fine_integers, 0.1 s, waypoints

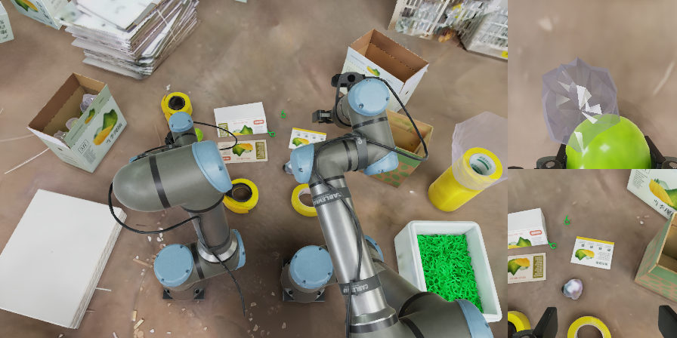R 371 -266 421, 46 -1 -89, 0 -100 1, 87. L 424 206 18, 0 0 -100, 73 -68 0, 57. Camera -231 -43 1269, 46 1 -89, 1 -100 -1
37101,-26561,42130,30480,-18,7363,8702,42369,20564,1838,-28776,-12547,20,5694

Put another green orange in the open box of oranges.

37102,-26560,42131,30480,-18,7363,8698,42387,20564,4229,-28751,-12591,18,1669
